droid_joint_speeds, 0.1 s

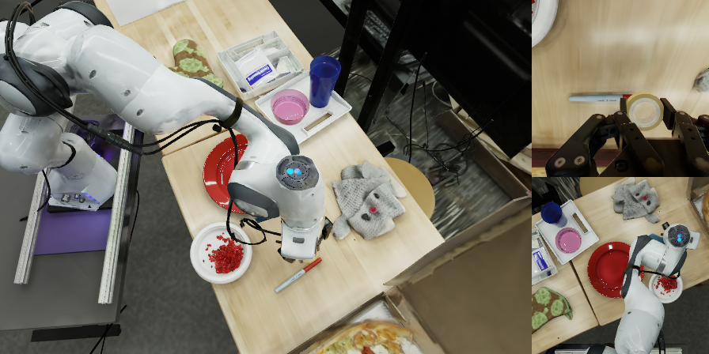R joints -12 24 -15 -105 2 139 33, 615 -309 64, 12 -14 -98, 86 51 3, 46. Camera 504 -529 915, 3 45 -89, 100 -7 -1

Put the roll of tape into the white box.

[0.00, 0.02, 0.00, 0.04, 0.00, -0.04, 0.00, 0.93]
